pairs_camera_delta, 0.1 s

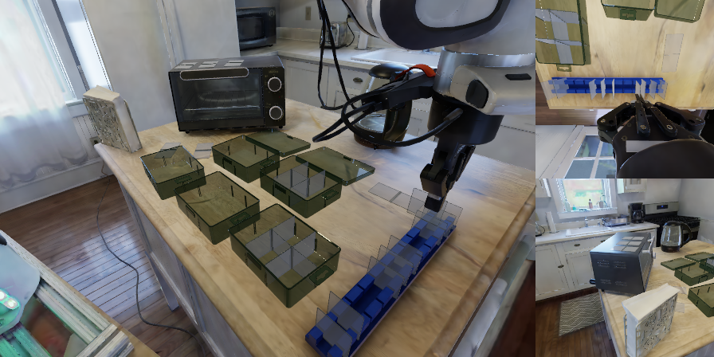R 257 36 429, 6 83 55, 74 -41 54, 2. Camera 384, -4 -84 -54

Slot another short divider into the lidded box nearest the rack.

position x=-21 y=-40 z=-9 rotation rx=-0.9 ry=+0.1 rz=+1.4 grip=-2
